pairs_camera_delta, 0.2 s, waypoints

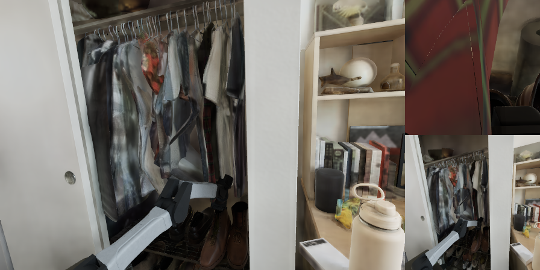R 74 388 1012, -2 44 90, 98 17 -6, 6. Camera 492, -6 -98 -18

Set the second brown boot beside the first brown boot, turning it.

position x=-4 y=+12 z=-2 rotation rx=-2.1 ry=-0.1 rz=+1.6 grip=-6
